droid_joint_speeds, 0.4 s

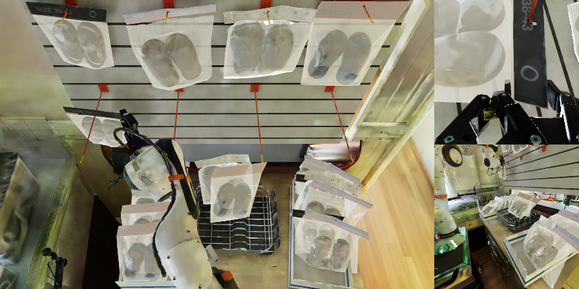R joints 4 14 28 -74 150 175 -57, 730 352 641, 83 54 12, -1 -21 98, 45. Camera -16 2 1504, 59 2 -80, 3 -100 0

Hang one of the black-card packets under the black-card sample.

[0.00, 0.00, 0.01, 0.01, -0.05, 0.03, 0.04, 0.95]
